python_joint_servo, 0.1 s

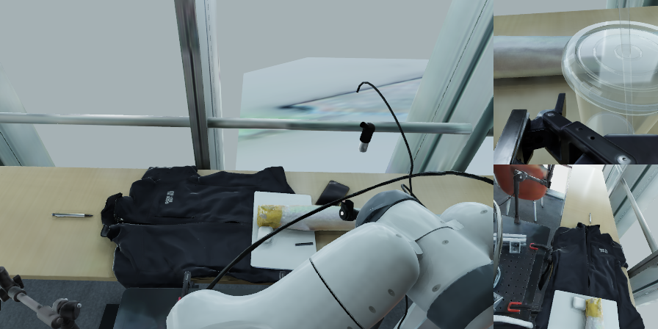R joints -61 58 -5 -89 103 123 38, 459 -596 67, 90 -6 -43, -8 -100 -2, 89. Camera -135 -38 978, 71 4 -70, 5 -100 0
arm.servo_j([-1.059, 1.016, -0.080, -1.546, 1.804, 2.146, 0.655])
arm.gripper.move(0.089)

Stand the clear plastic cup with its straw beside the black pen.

arm.servo_j([-1.049, 1.052, -0.082, -1.502, 1.808, 2.167, 0.656])
arm.gripper.move(0.049)
